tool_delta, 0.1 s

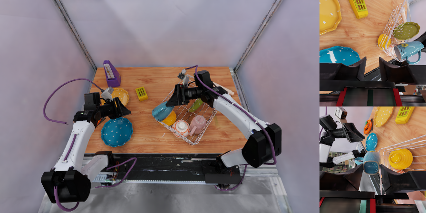R 46 622 384, -89 43 15, 45 74 50, 59. L -198 684 367, 54 62 57, 78 -62 -8, 42. Camera 855, -1 86 51, 100 2 0

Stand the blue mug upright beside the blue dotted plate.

R516460498523512508459 L496532480476505484501
